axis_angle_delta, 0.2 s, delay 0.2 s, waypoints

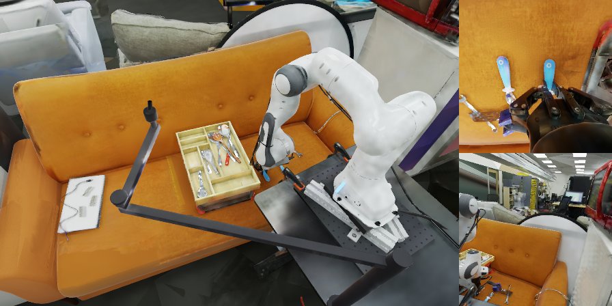R 417 67 14, -5 1 -100, 18 98 0, 17. Camera -259 655 1265, 55 -31 -78, -49 -87 0

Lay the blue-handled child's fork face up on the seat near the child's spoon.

position: -0.2 0.1 0.0; rotation: 0.48 0.87 0.11 0.4; gripper: 2.8
